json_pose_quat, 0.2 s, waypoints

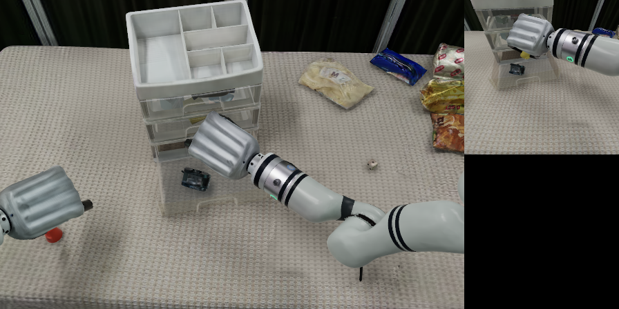R 462 51 63, 31 22 -92, 25 92 31, 23, tips -21 102 110, -40 124 136, -36 84 80, -50 86 65, -64 81 48. L 306 294 67, 14 14 -98, 64 -77 -1, 46, tips -2 92 125, 16 130 147, 18 85 84, 34 85 74, 52 85 66. Camera 2 -1 712, 57 2 -82, 5 -100 1
{"right": {"position": [0.462, 0.051, 0.063], "rotation": [0.140, 0.151, 0.969, 0.137], "gripper": 0.023, "thumb": [-0.021, 0.102, 0.110], "index": [-0.040, 0.124, 0.136], "middle": [-0.036, 0.084, 0.080], "ring": [-0.050, 0.086, 0.065], "little": [-0.064, 0.081, 0.048]}, "left": {"position": [0.306, 0.294, 0.067], "rotation": [0.041, -0.935, -0.339, -0.092], "gripper": 0.046, "thumb": [-0.002, 0.092, 0.125], "index": [0.016, 0.130, 0.147], "middle": [0.018, 0.085, 0.084], "ring": [0.034, 0.085, 0.074], "little": [0.052, 0.085, 0.066]}}

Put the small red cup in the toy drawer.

{"right": {"position": [0.463, 0.056, 0.041], "rotation": [0.140, 0.144, 0.971, 0.133]}, "left": {"position": [0.306, 0.324, 0.068], "rotation": [0.024, -0.932, -0.356, -0.066], "gripper": 0.045}}
